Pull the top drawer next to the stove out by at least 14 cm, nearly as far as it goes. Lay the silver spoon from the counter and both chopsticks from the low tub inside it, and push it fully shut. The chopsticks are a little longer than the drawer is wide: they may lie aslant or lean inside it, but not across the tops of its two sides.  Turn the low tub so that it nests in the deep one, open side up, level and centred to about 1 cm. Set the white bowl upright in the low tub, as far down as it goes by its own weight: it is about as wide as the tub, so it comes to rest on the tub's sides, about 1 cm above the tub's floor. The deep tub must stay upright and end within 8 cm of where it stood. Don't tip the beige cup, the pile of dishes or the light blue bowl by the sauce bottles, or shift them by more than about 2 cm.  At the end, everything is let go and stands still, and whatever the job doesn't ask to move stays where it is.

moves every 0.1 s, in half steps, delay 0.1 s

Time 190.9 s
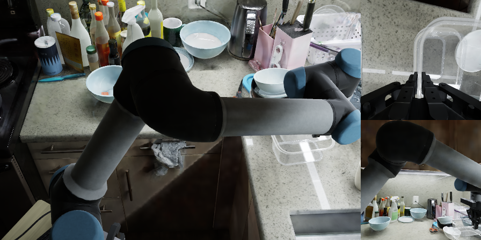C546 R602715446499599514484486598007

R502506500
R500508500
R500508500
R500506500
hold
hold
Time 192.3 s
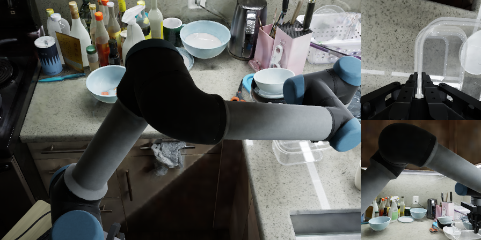C546 R603724445498599514484486598007

R495534486
R490524483
R493512485
R493504489
R497498494
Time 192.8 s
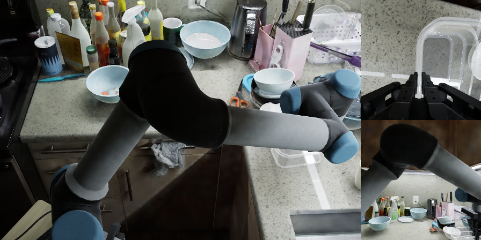C546 R601729443498599514483486598007

R498496496
R500494498
R500494498
R500496500
hold
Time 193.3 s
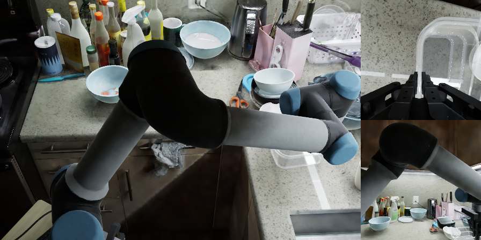C546 R601728442498599514483486598007

hold
hold
R500498500500500500517
R500498500500500500517
R500498500500500500517
R500500500500500500507
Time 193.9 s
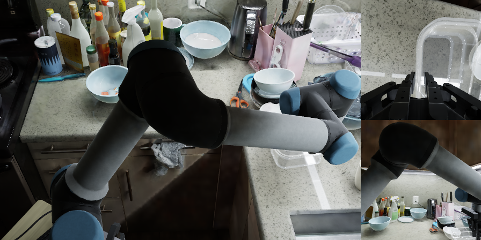C546 R601728442498599514483486598024

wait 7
R500492500
R500482500
R496464504498496500500
R495452511498490498500
R484444528495474494508
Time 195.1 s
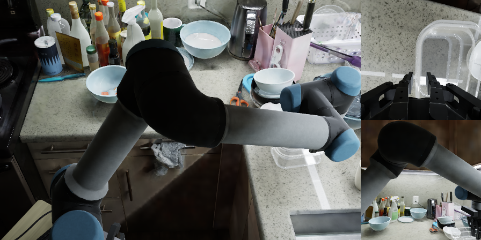C546 R600722443498599513479487597024

R476446540495460490508
R460458562491438485508
R453472575488426481500
R444486590486414479500
R440490592486412479500
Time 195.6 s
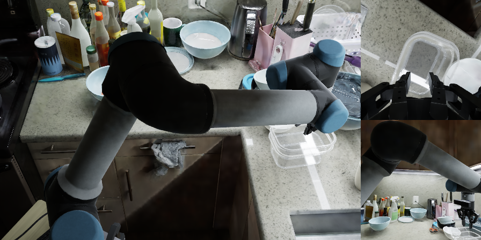C546 R592715456504600506438498578032

R436494594484408479500
R436494592484408477500
R438496592484410477500
R440494590486412479500
R449496579488424483500
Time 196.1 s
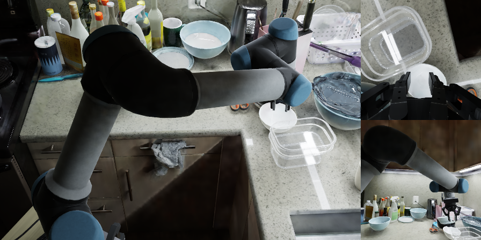C546 R579714477519598502403518518032

R456496566489434485500
R470498545493456489500
R479498530495470492500
R489500513498488498500
R493500507
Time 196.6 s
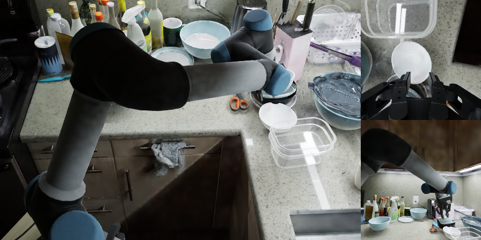C546 R572713487525597504405526483032

hold
hold
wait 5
R498510498500500498500
R498520498502500496500
R494544499501500492500
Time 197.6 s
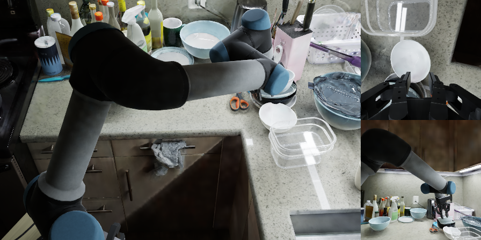C546 R572715487526596504405527483032

R490558499503500490500
R488578497503500488500
R490588497503500486500
R496586498501502490500
R502578500499502492500
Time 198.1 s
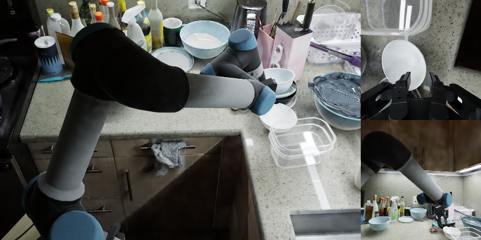C546 R570732487536593506408537484032

R508560501
R510550501
R508532501
R508522499
R506512499
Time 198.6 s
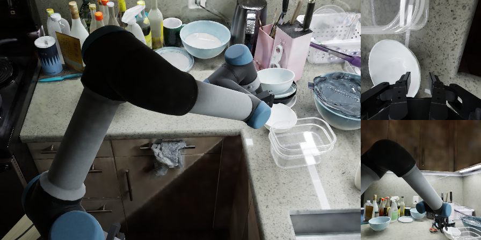C546 R571740487537593506409538484032

R504508500
R504504500
R504502500
R504502500
R502502498
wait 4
R500502500500500500468
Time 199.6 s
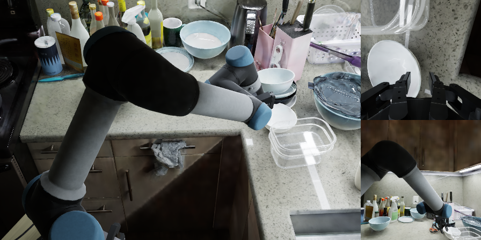C546 R572740487537593506409537484031

R500502500500500500468
R500500500500500500470
R500500500500500500485
R498500500500500500495
R498500500500500500495
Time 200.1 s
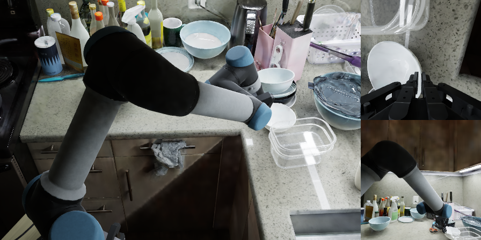C546 R572740487537593506409538485005

R498500500500500500495
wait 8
R500494498
R500486498
R500460496
R502434496
R504402498
R504384500
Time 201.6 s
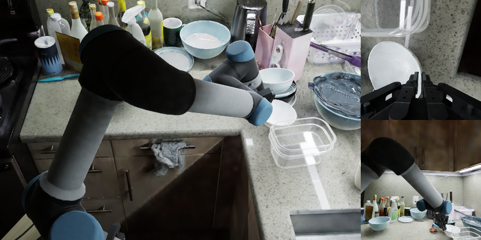C546 R571732486536593505408537484005

R506374497
R508374495
R517402468
R527426443
R538464408
